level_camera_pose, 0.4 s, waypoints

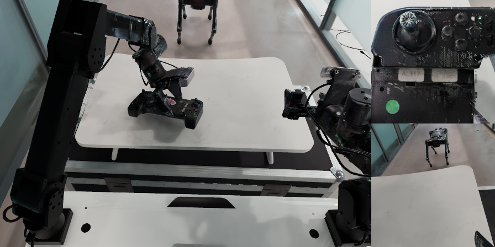R 286 419 461, -13 26 96, 98 18 8, 88. L -25 565 568, 49 82 -30, -33 -15 -93, 79. Camera 619, 1 75 66, 100 -1 0
R571605365487526596598518508088 L494641392549582470467485407079

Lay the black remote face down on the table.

R563604370474530592592538513088 L496632392568565466486466407038
